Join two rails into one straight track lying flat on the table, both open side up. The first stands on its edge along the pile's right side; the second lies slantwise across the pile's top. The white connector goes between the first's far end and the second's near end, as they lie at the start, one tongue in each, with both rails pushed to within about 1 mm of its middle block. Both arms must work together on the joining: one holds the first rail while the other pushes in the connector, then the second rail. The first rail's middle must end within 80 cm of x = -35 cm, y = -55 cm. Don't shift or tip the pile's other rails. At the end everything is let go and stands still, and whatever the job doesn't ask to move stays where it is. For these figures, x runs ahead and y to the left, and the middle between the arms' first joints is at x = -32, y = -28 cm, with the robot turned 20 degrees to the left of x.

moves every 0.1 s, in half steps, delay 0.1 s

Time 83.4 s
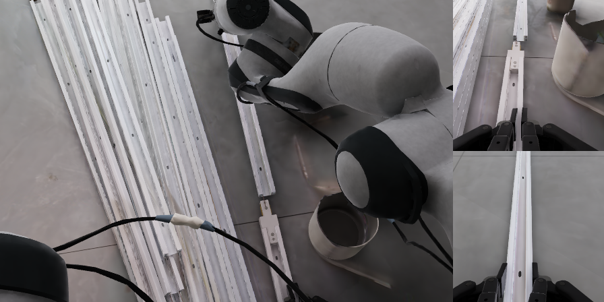C565 R498716444488576564598500518033e561626311 L532716288487562577598498518009e461584247

R492504503
R496502502
hold
hold
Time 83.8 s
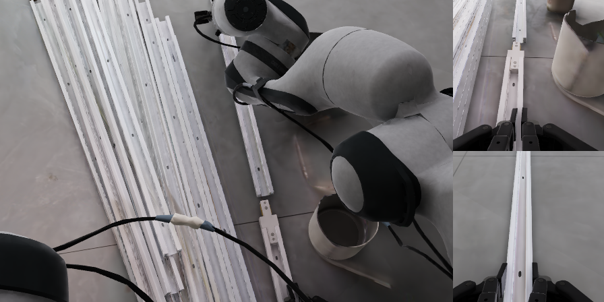C565 R497717445487575565598500519033e560628310 L532716288487562577598498518009e461584247

hold
hold
hold
hold
R502500498498502500519
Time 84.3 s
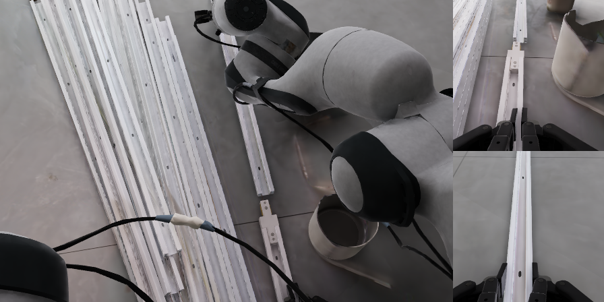C565 R497717445487575565598500519033e560629310 L532716288487562577598498518009e461584247

R502500498498502500519
R502500498498502500519
R502500498500500500514
R502504496
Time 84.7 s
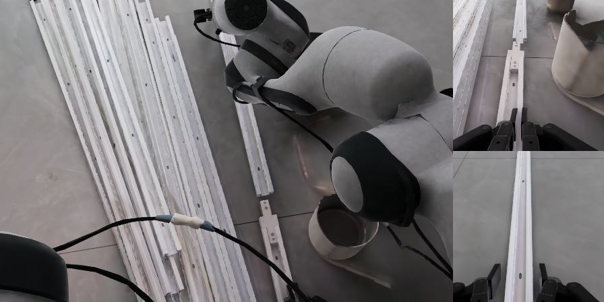C565 R497716445487575565598501519052e560629310 L532716288487562577598498518009e461584247

R504506496
R504506496
R504506496
R504506496
R502506496
R502504496
R503484490
R504462483
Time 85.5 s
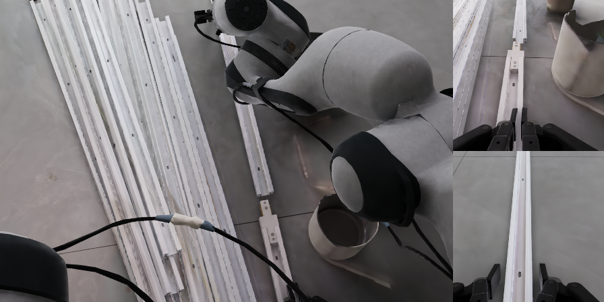C565 R497717445487575565598501519052e560628310 L532716288487562577598498518009e461584247

R507446471498502498500
R510432459496502498500
R515432434488504497500
R519436414481504496500
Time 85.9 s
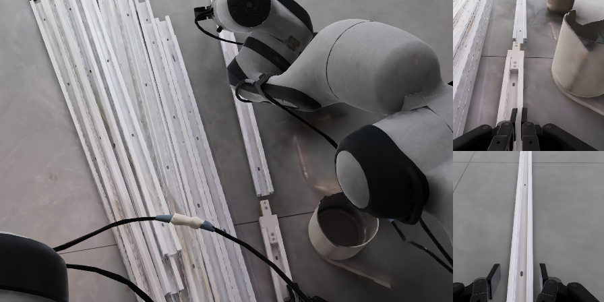C565 R497711443486575565598501520052e560621310 L532716288487562577598498518009e461584247

R523450409479504494500
R525464397473504495500
R527472389471504495500
R526478385471502495500
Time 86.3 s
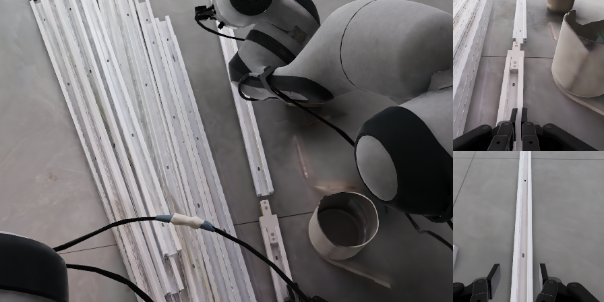C565 R499705434488580559598500519052e562607306 L532716288487562577598498518009e461584247

R526484381471500493500
R528488378471498493500
R527490377469498493500
R522490403475498495500
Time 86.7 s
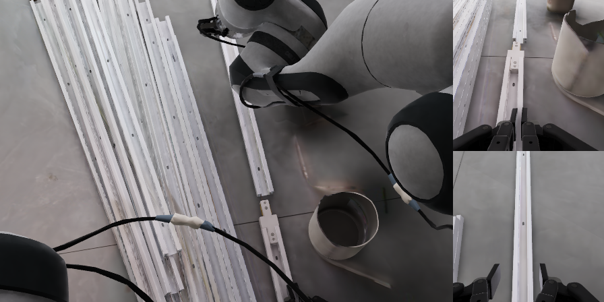C565 R502704420490587549598501518052e566595302 L532716288487562577598498518009e461584247

R524490403477498494500
R524490401477500494500
R525492391473500495500
R519488410479498494500
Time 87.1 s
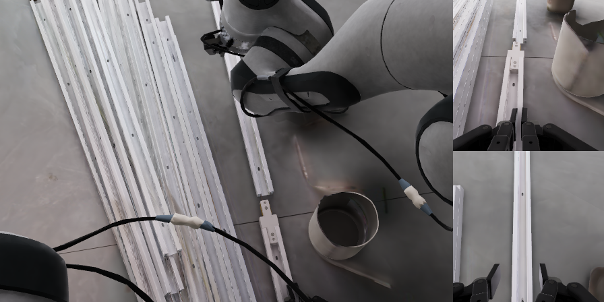C565 R505704407492592539598501518052e569588299 L532716288487562577598498518009e461584247

R521484407479498494500
R522484405477498494500
R523486393473498495500
R519484414479498496500
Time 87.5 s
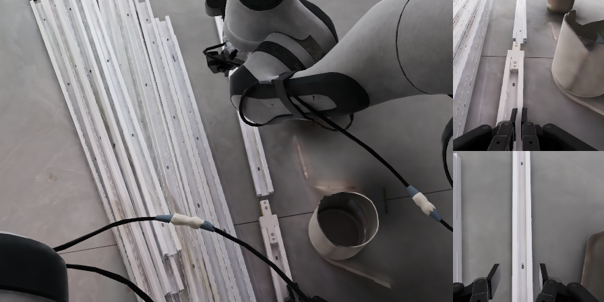C565 R507705395494596529598501518052e571582295 L532716288487562577598498518009e461584247

R521482411479498496500
R523482407479498494500
R523484395475498495500
R519482416481498496500
